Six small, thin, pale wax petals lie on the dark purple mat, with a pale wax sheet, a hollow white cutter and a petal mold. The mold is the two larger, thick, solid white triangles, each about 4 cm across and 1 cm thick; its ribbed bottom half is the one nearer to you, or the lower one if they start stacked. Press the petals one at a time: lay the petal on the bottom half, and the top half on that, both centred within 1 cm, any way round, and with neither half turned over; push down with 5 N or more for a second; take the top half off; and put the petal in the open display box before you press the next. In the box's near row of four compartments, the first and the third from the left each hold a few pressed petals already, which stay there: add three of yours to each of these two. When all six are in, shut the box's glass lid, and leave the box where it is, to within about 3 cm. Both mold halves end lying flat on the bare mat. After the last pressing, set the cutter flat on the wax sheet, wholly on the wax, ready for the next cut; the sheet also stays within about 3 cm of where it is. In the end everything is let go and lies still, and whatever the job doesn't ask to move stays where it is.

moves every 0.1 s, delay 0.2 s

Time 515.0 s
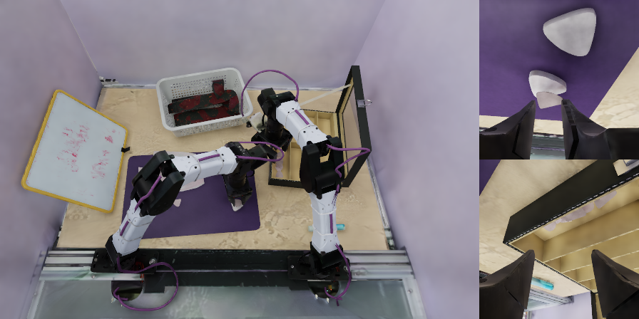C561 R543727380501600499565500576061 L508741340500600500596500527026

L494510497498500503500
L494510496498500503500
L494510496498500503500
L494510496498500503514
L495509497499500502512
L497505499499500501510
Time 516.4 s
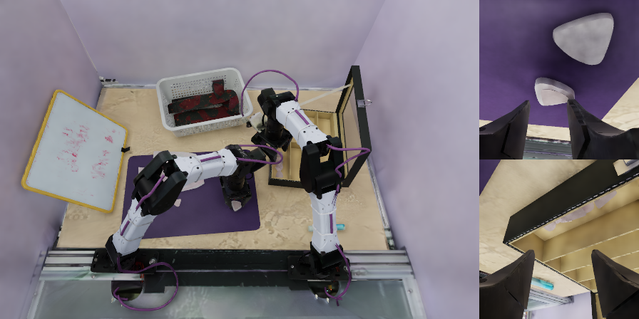C561 R543727380501600499565500576061 L506744339498600498596502527038

L491472501500506499500
L471472502500509500500
L456470505501512499500
R493500496500502500500 L439471507501514498506
R486501492500505500500 L430475509502515498506
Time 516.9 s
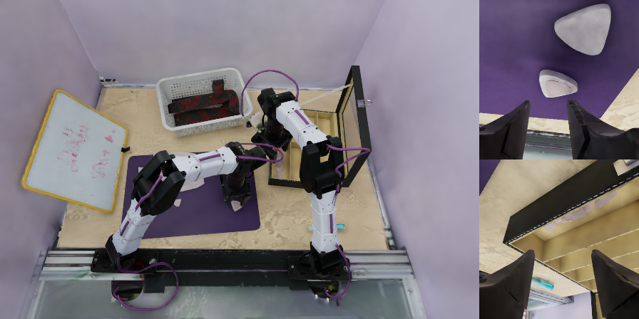C561 R543727380501600499565500576061 L504741339497600497598504522038

R471501483500512500500 L430481510502517497505
R459501475500518500500 L432486509502519497500
R448503469500524500500 L434488510503521497500
R442504466502529501500 L434489511503521497500
R441508466503532501500 L438489510503520497500
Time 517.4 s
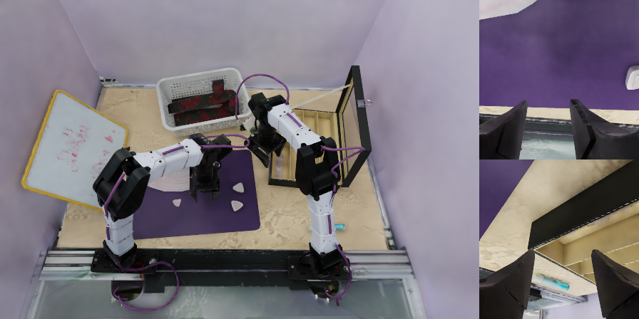C561 R534729374502600496570501571061 L477735340496600496600504508044

R441513467503533501500 L442490510503518497500
R447516474504533502500 L458492507503516497500
R452520480504532502500 L471494505503515498500
R469520489503528502500 L486495503503512498500
R481518496502523502500 L494495502502509498500
